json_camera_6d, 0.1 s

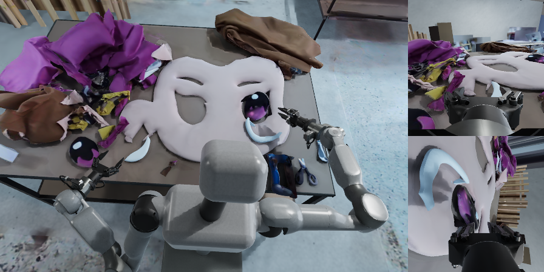R 405 -133 1302, -56 -46 68, -21 -72 -66, 34. L -427 92 1171, 41 -64 65, 91 37 -20, 89. Camera 1196, 2 -49 -87
{"right": {"position": [0.405, -0.133, 1.302], "rotation": [-0.797, 0.519, -0.308, -0.213, -0.719, -0.661], "gripper": 0.034}, "left": {"position": [-0.427, 0.092, 1.171], "rotation": [0.113, -0.674, -0.730, 0.907, 0.370, -0.202], "gripper": 0.089}}

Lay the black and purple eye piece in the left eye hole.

{"right": {"position": [0.405, -0.133, 1.302], "rotation": [-0.797, 0.520, -0.308, -0.212, -0.718, -0.663], "gripper": 0.035}, "left": {"position": [-0.444, 0.090, 1.176], "rotation": [0.125, -0.685, -0.718, 0.921, 0.349, -0.173], "gripper": 0.089}}
